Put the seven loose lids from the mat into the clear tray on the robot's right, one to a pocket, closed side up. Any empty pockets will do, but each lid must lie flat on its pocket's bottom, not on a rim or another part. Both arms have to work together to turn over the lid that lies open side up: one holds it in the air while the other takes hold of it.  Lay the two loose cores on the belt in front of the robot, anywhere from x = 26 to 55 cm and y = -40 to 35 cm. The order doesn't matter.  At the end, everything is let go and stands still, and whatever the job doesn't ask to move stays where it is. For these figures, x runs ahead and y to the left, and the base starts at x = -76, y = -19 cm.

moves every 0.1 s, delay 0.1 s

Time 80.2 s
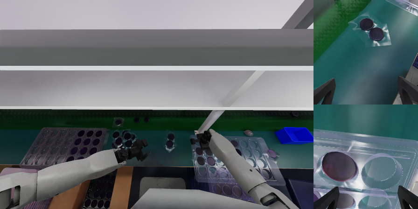C556 R585742314500600501489499599079e611646216 L481710296559569541557501418083e374609228 E500555

R468496517501489501500e493501520
R462497516500487501500e490501523
R472494517501491501500
R471493518501492501500
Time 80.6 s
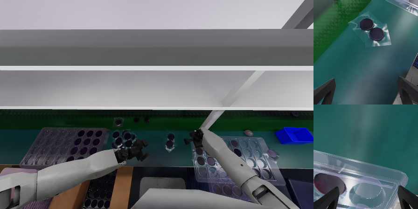C556 R573742318500600501474499597079e607646223 L481710296559569541557501418083e374609228 E500555

R467495517500489501500
R462496517500487501500
R468495516501491502500
R468495516501492502500
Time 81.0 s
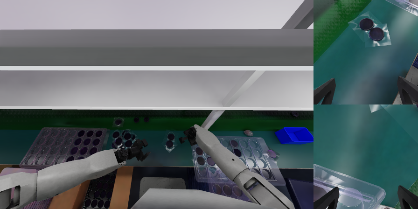C556 R562742322499600500460499592079e602647229 L481710296559569541557501418083e374609228 E500555

R466496517500489501500
R463496519500487500500
R468493516501491501500
R468493516501492502500
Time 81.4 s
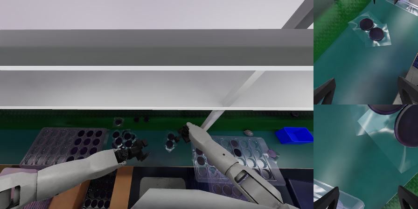C556 R553743326500600500449500586079e596647235 L481710296559569541557501418083e374609228 E500555

R466495516500489501500
R461496518500487501500
R469494516501491501500
R472499512501495501500
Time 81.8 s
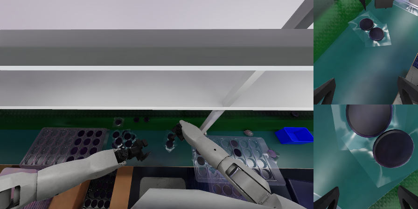C556 R540742330500600499436501577079e589647242 L481710296559569541557501418083e374609228 E500555

R475505509501496501500
R478509505500496501500
R479506505500497501500
R482503506
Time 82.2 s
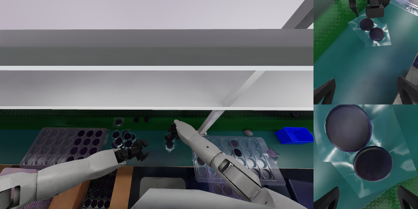C556 R533746331500600500432500573079e583647246 L481710296559569541557501418083e374609228 E500555

R487499507
R493500504
R496502502
R498504500
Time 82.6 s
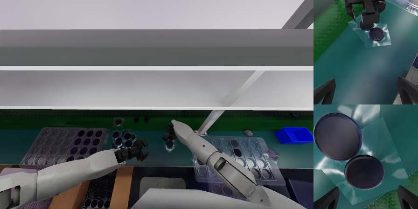C556 R531748332499600500432500573079e580647247 L481710296559569541557501418083e374609228 E500555

R497504499
R495504499
R495504500
R496501501
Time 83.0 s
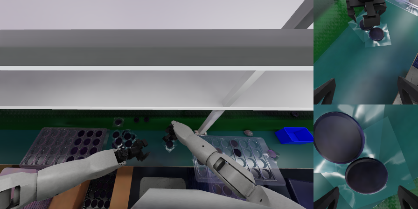C556 R531750331500600500432499573079e579647247 L481710296559569541557501418083e374609228 E500555

R496498502
R496497503
R496497503
R496497503
R497498502
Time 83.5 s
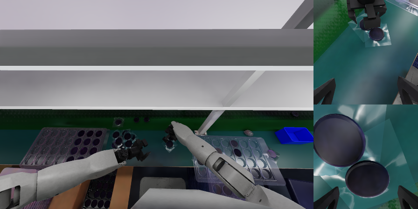C556 R530750331499600500432500573079e579647247 L481710296559569541557501418083e374609228 E500555

R498499501
R498499501
R498502499
R498506498
R499508497
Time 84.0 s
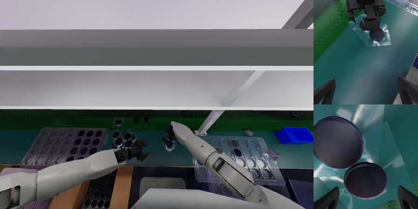C556 R529751331499600501432499573079e578647247 L481710296559569541557501418083e374609228 E500555

R500509496
R501505498500499500471
R501502499500499500471
R501500500500500500484
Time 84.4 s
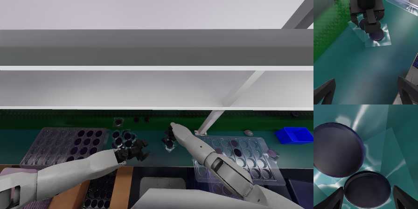C556 R529753330498600500431499573063e577647247 L481710296559569541557501418083e374609228 E500555

R502501500500500499489
R502501500500500499489
R502500500500500500489
R501491500
R502483500
R507467497
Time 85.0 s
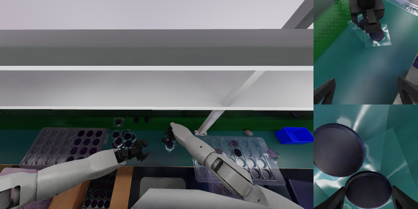C556 R528752330499600500431499572063e578647246 L481710296559569541557501418083e374609228 E500555

R518457494
R532472487500506501490
R539491483500511501490
R534504481499509500490
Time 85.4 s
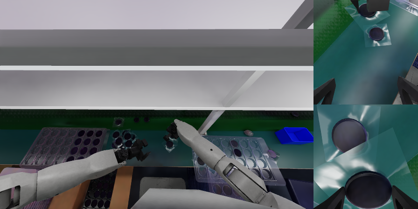C556 R533737330496600503434496575063e589648240 L481710296559569541557501418083e374609228 E500555

R531505479498511502490
R532502481499515503490
R524500486500512503490
R527502484499512502490
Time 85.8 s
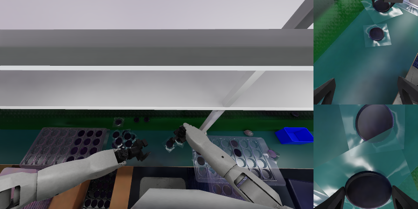C556 R547738322494600502449495586063e598648230 L481710296559569541557501418083e374609228 E500555

R531501483499516503490
R526502485500512502490
R528504483499512502490
R529502482499515504490
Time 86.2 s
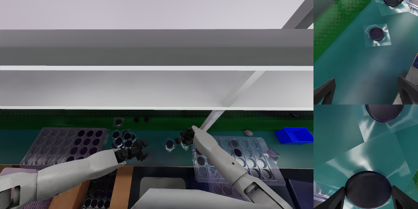C556 R558739317492600502467495594063e603648222 L481710296559569541557501418084e374609228 E500555

R524500486500512503490
R527503482499512502490
R530502482499516503490
R524501485500512502490
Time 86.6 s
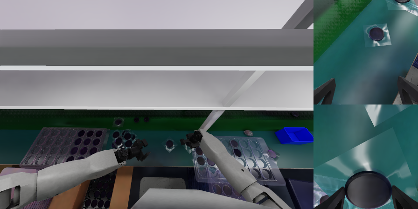C556 R566738313487599505484493598063e607647215 L481710296559569541557501418084e374609228 E500555

R527503482499511502490e515494480
R529502482499515503490e515494477
R525500487500512502490
R530501485500512501490
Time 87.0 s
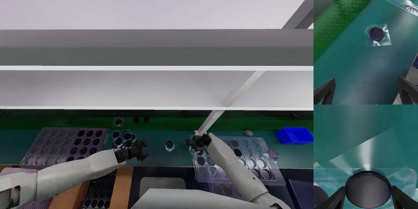C556 R579738307485599508505493600063e611646205 L481710296559569541557501418084e374609228 E500555

R529501482500515504490
R524502484499512503490
R523504481498512502490
R526502481499515503490
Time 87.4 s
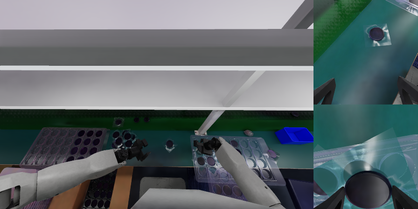C556 R588739301483598509523495597063e614644197 L481710296559569541557501418084e374609228 E500555

R525499489500513502490
R522502483499512503490
R525502482500515504490
R522501485500513503490
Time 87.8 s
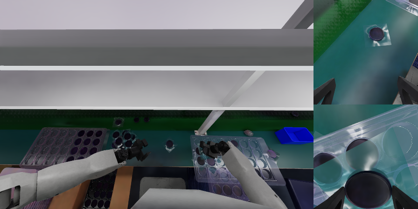C556 R598738298482597514539494592063e614643191 L481710296559569541557501418084e374609228 E500555

R522503482499512503490
R524502482499515504490
R521501487499513503490
R522502484499512502490
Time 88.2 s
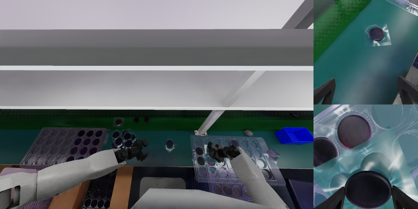C556 R610738293481597517557496582063e613642184 L481710296559569541557501418084e374609228 E500555

R525502483500515504490
R521502486500513503490
R519506485499507501490
R515507486499503501490e506495494
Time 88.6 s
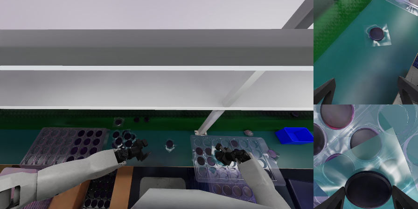C556 R620738287482596521570498571063e612642179 L481710297559569541557501418084e374609228 E500555

R516506488e507495495
R517505490500502501490
R517503493
R510501496
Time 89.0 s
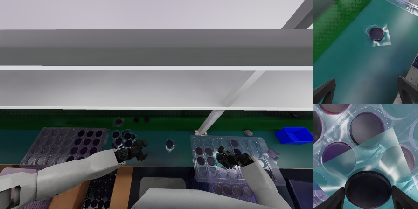C556 R624741284480596521572500569063e612641178 L481710296559569541557501418084e374609228 E500555

R505503497
R504506497
R504507497
R503506498
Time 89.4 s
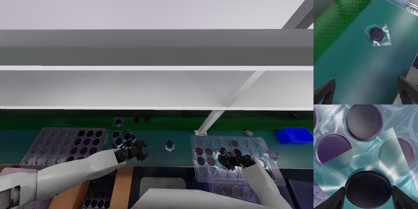C556 R626743282481596521572500569063e613641178 L481710296559569541557501418084e374609228 E500555

R502506499
R503505499
R502503500
hold
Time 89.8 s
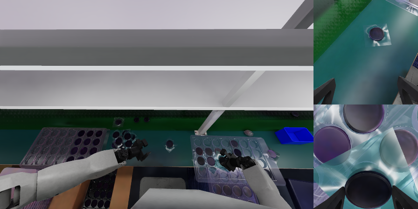C556 R628745281481596521572500569063e613641178 L481710296559569541557501418084e374609228 E500555

R499499502
R499499502
R499499502
R500499502
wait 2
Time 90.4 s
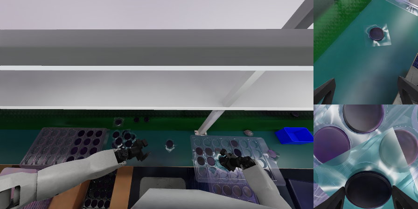C556 R628745281481596521572500569063e613641178 L481710296559569541557501418084e374609228 E500555

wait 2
R496499502
R492499503
R495502502
R500505499
R502506499
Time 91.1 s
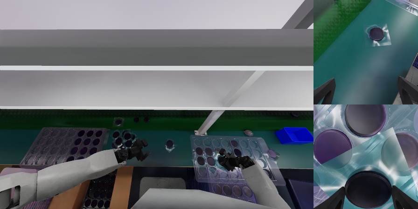C556 R626745282481596521572499569063e612641178 L481710296559569541557501418084e374609228 E500555

R502506499
R503505498
R504503497
R505502497500498499490
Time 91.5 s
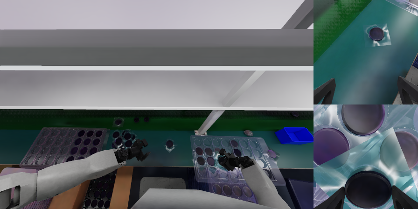C556 R627747282480596521572499569063e612641179 L481710296559569541557501418084e374609228 E500555

R506501496500496499490
R505501496501493499490
R505500496501489498490
R505500496499488496490
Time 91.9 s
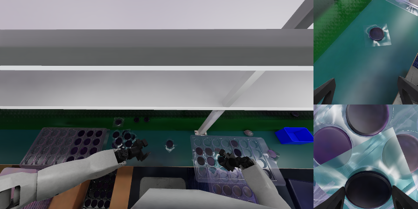C556 R627747282479595522566497575063e614640180 L481710296559569541557501418084e374609228 E500555

R504500497498488495490
R504501499496489493490
R504501499494490491490
R504501500493491489490
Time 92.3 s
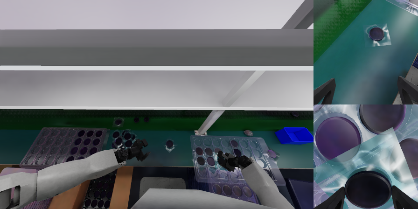C556 R626748281484598514553496585063e619639182 L481710296559569541557501418084e374609228 E500555

R504500501493492489490
R503501501493493490490
R503501501493495490490
R503501501495497494490
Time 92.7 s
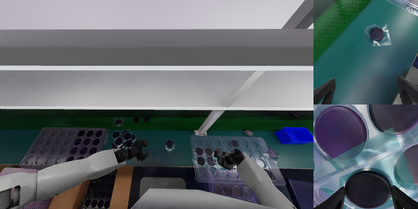C556 R626749281497600503544498590063e621638186 L481710296559569541557501418084e374609228 E500555

R503501501498499498490
R501501500
R499501500
hold
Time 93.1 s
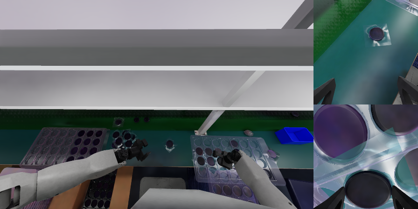C556 R626749281499600501543499590063e621639188 L481710296559569541557501418084e374609228 E500555

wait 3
R501499500500500500514
R501500500500500500514
R501500500500500500511
hold
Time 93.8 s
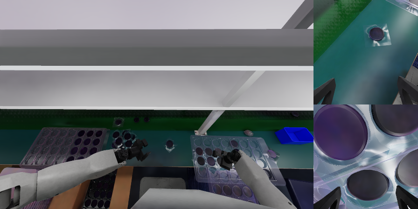C556 R626749281499600501543499590074e621639188 L481710296559569541557501418084e374609228 E500555

hold
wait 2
R500492499
R500484500
R487481505
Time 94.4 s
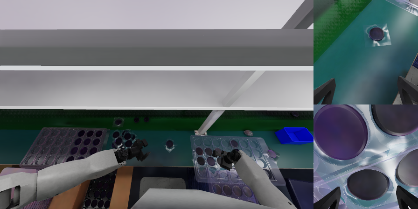C556 R626748281499600501543500590075e622639188 L481710296559569541557501418084e374609228 E500555

R477481509500499499500
R474484510
R469492510500498501500
R467497513
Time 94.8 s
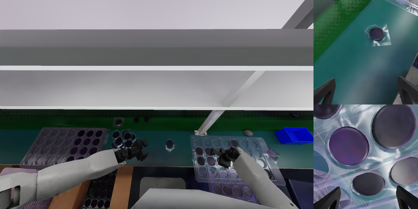C556 R618741284500600501541499591075e622638187 L481710296559569541557501418084e374609228 E500555

R462498516501498501500
R474499511
R475499511
R471499512500499500500
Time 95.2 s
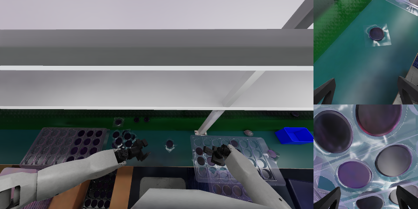C556 R607741288499600501540499592075e618641190 L481710296559569541557501418084e374609228 E500555

R463498516
R472499511
R474500510500499501500
R471499512
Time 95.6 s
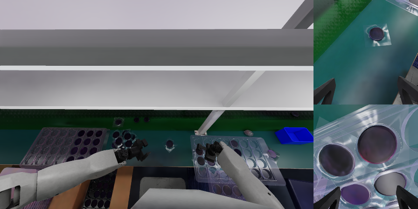C556 R595741293499600501538499592075e613644195 L481710296559569541557501418084e374609228 E500555

R464499515500498500500
R474498513
R474498512501499501505
R472499513501499500505
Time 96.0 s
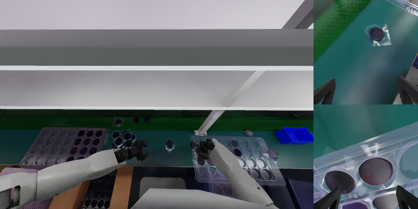C556 R584740298499600502536499593077e608647199 L481710296559569541557501418084e374609228 E500555

R465500513
R472499510
R472498511500499501500
R470499512
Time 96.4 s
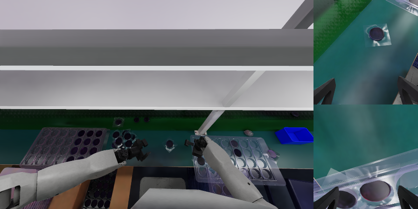C556 R573741301499600501535499594079e603649204 L481710296559569541557501418084e374609228 E500555

R465498516500498500500
R473498513
R472498511e475507507
R471499512500499501500e471508508
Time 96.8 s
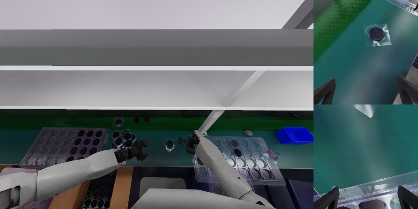C556 R564740306500600502532498595079e597651209 L481710296559569541557501418084e374609228 E500555

R463501512
R468500506
R471498511500499501500
R470499513500499500500
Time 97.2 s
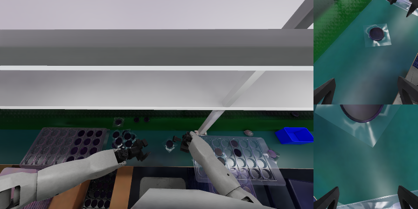C556 R552741308499600501531500595079e588653212 L481710296559569541557501418084e374609228 E500555

R467499516501499500500e470504514
R474497512e474503507
R468498507500499502500
R466500508499498501500
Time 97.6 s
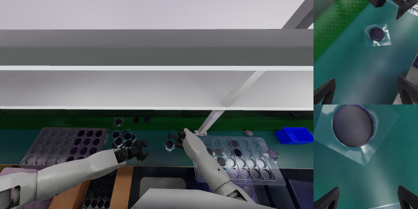C556 R542740314499600502530498595079e579654217 L481710296559569541557501418084e374609228 E500555

R465501512
R475498513e474500510
R478503507e473501505
R478509502
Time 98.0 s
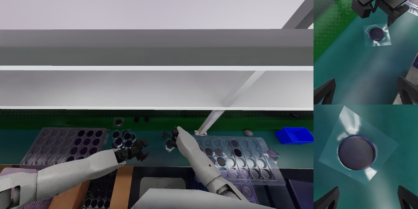C556 R533741319500600502529498596079e571654221 L481710296559569541557501418084e374609228 E500555

R481514498499499500500
R484512497
R487508500
R491503503
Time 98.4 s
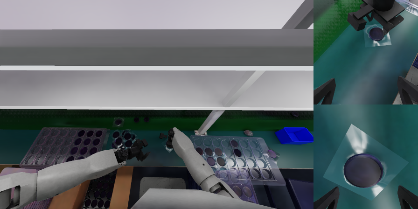C556 R528747316500600500529500596079e566654222 L481710296559569541557501418084e374609228 E500555

R495502502e490500499
R498504500e491500497
R497506497
R497509494
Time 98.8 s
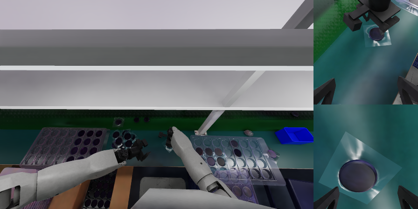C556 R527747319500600502528498596079e563654223 L481710296559569541557501418084e374609228 E500555

R498509493
R497506495
R497503497
R498501499
